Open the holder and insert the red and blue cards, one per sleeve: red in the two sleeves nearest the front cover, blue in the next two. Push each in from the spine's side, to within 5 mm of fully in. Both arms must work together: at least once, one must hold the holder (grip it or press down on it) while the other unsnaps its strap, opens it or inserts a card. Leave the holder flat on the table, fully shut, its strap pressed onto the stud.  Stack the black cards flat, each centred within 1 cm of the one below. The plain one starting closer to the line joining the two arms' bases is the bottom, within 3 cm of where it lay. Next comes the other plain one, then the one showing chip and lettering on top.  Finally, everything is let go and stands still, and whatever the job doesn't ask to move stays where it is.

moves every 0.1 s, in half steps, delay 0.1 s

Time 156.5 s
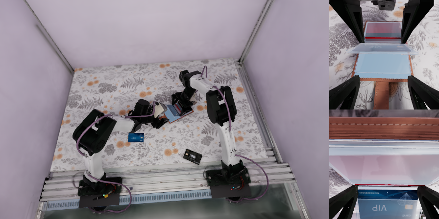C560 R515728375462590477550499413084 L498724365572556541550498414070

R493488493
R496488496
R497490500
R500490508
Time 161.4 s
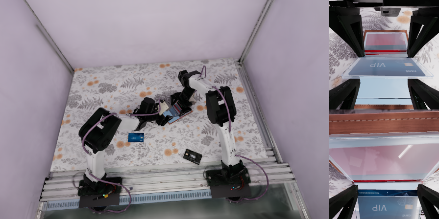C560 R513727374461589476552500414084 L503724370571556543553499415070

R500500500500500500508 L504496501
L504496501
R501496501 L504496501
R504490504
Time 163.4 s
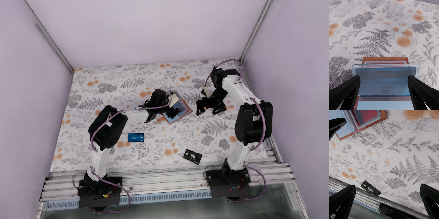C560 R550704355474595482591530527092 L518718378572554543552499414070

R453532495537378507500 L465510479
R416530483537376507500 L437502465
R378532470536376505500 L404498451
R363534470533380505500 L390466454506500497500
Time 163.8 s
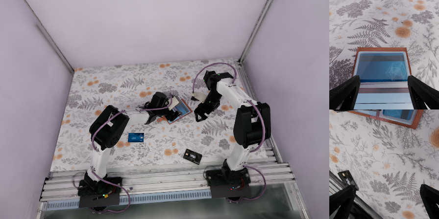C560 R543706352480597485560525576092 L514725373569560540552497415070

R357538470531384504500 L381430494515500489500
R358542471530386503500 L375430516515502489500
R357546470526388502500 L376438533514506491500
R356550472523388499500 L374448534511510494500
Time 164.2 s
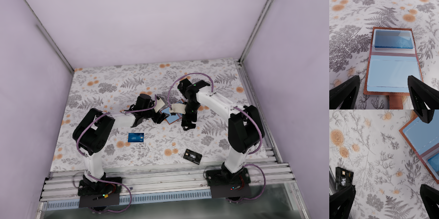C560 R521708345485598489505512599092 L495720372568559543556496417070

R350552478521388498500 L378458524507512495500
R346548479523388499500 L383462516504514498500
R347546478521388498500 L386458515506514497500
R349548473518386495500 L386450521506516497500
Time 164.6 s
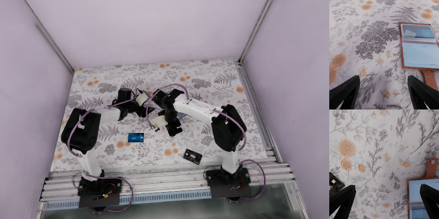C560 R499712338491599493451502587092 L475718380568558545558496418070

R353550469515386492500 L385442525508516497500
R358554463514384488500 L386444524508516497500
R372556457509386484500 L413458510504516496500
R379558455509388481500 L439476496501516496500
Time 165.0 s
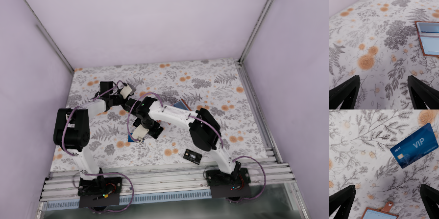C560 R472714334492600499413493548092 L455710388568556547558500418070

R416566462505410480500 L475494483497516494500
R452574467500432479500 L495506476494514495500
R496574478498458479500 L502508477494512495500
R509562490498476482500 L502504483497508494500
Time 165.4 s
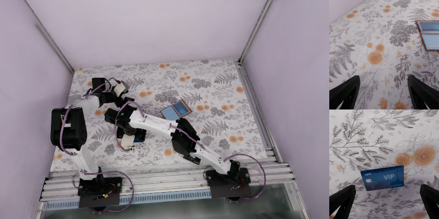C560 R455719329494600501400494508092 L449708389569557545555500416070

R512550492498486487500 L501500487500506494500
R510548492497492489500 L499498489500506494500
R508548491497494489500 L498500490500506494500
R505544491497496492500 L497502492
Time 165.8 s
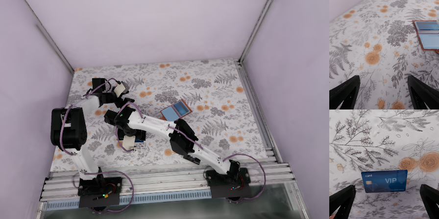C560 R456720329497600501400497502092 L450708388571556543553499415070

R507544493497496492500 L498502496
R505544491497496492500 L501504496
R503538494498496493500 L503504497
R497530497 L501504499
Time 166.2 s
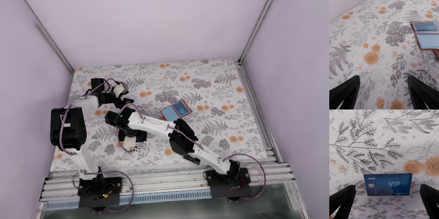C560 R458723328500600500400500501092 L450708387572554542552498414070

R497522497 L501504499
R496510496
R494498497
R496492499
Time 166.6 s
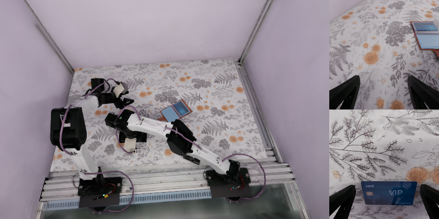C560 R457727328502600499400502500092 L450708387573554542552498414070

R499494501
R497494503
R499494504
R500494503
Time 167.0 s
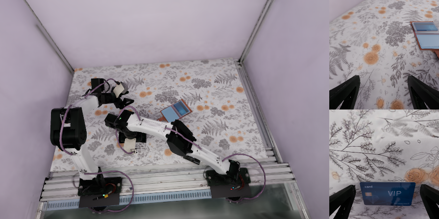C560 R457727328501600500400501500092 L450708387573554542552498414070

R500494503
R500494503
R500494503
R499494501
R499496501
R500500500500504503500
R500504500
R500508500
R500502500
R497498500
hold
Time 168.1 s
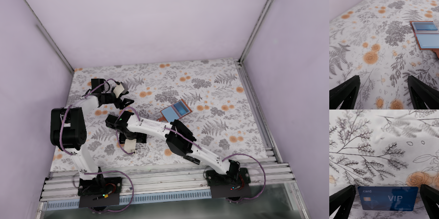C560 R457729328502600500400502500092 L450708387573555542552497414070

R500494500
R501496499
R503500500
R503502500
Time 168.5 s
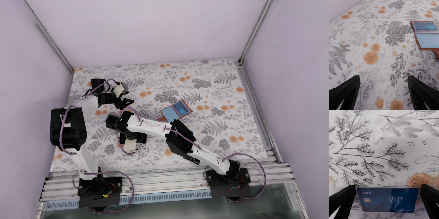C560 R457730328502600500400502500092 L450708387573555542552497414070

R501506499
R501506499
R501504499
R503506500
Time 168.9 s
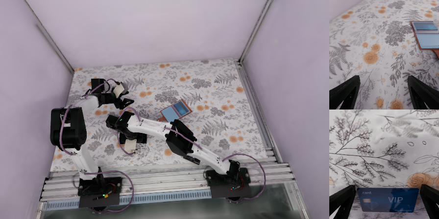C560 R457730328501600500400501500092 L450708387572555542552498414070

R501506499
R503504500
R503504500
R503504500
R503504500
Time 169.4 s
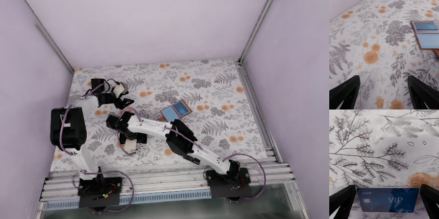C560 R457730328501600500400501500092 L449709387572555542552498414070

R503504500
R503504500
R503504500
R503504500
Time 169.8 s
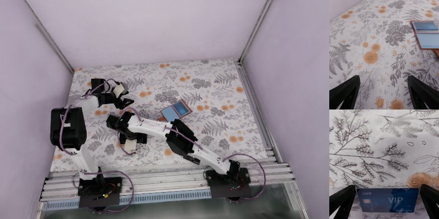C560 R457730328500600500400500500092 L449709387572555542552498414070

R503504500
R503506500499500499477
R503506500499500499477
R503506500499498499485
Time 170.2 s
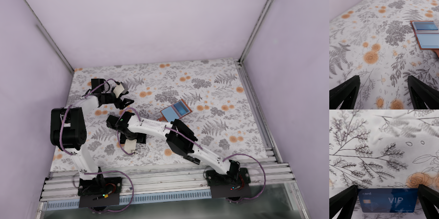C560 R457730328500600500400500501084 L449709387572555542552498414070

R503506497500498497486
R503504497500498497486
R503502500500498497486
R501492501
R500482500
R500472500
R499462501
R499468501
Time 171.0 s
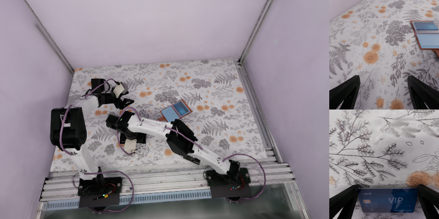C560 R457729327500600500400500501084 L449709387572555542552498414070

R501480499
R504492498
R501492499
R500492500
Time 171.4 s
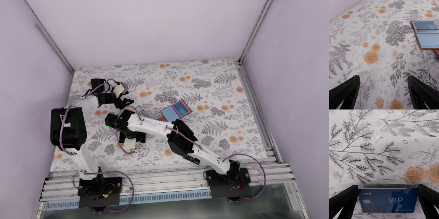C560 R457726328500600500400500501084 L449708387572555542552498414070

R497492500
R497494503
R499496501
hold
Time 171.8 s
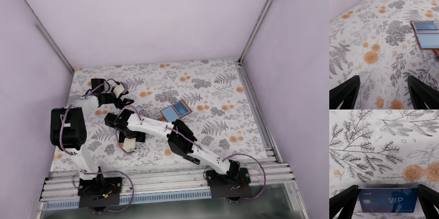C560 R457725328500600500400500501084 L449708387572555542552498414070

hold
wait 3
R499492501501502501490
R500484503501504501490
R512474511500524500490
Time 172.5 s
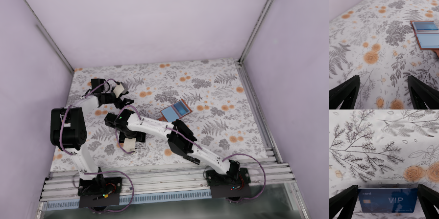C560 R457725328501600500400501501084 L449708387572555542552498414070

R524468522501546499490
R540472531503572497490
R552472541506592497490
R560468547508608497490
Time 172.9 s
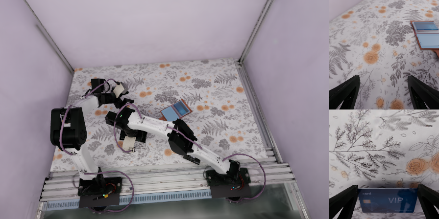C560 R460724329504600499402504519084 L449708387572555542552498414070

R555454553513618501490
R548446554519622506490
R548446554520624508490
R552452553522626506490
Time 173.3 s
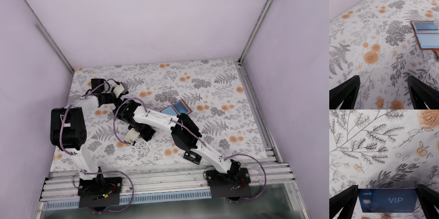C560 R470724336510599499424508565084 L449708387572555542552498414070

R549456553523626507490
R548460551523622507490
R546460550523620507490
R546458553526620507490
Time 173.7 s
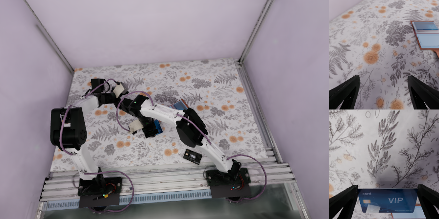C560 R479722343513599500471503596084 L449708387572555542552498414070

R551458554527622509490
R554460554529624507490 L507502495
R555462555530624508490 L517504491
R554466557533624508490 L544512475
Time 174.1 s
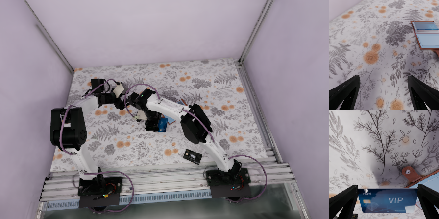C560 R488720350516599502525494597084 L450709387572555542552497415070

R556470554533624508490 L569512466
R557472557534624510490 L595508454
R555472558537626510490 L603492458510498501500
R554472557537622510490 L600476467517494499500
